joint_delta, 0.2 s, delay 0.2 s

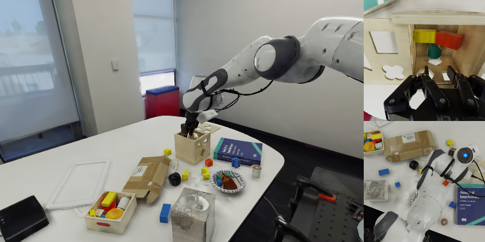R joints -27 73 11 -56 -8 144 -18, 782 -271 119, 25 -1 -97, 3 100 0, 44. Camera 153 509 597, 61 -71 -36, -76 -64 -3

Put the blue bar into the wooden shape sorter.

R524321490269503520624501
